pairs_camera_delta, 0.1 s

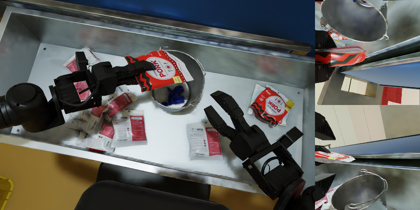R 152 -10 640, -53 -73 44, -6 55 83, 68. L -21 -103 688, 86 -22 46, 27 -55 -79, 21. Camera 991, 0 -24 -97

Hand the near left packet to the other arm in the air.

R: position x=+0 y=+0 z=+0 grip=-1 | L: position x=+27 y=+3 z=+1 rotation rx=-0.3 ry=+3.9 rz=-2.0 grip=-21
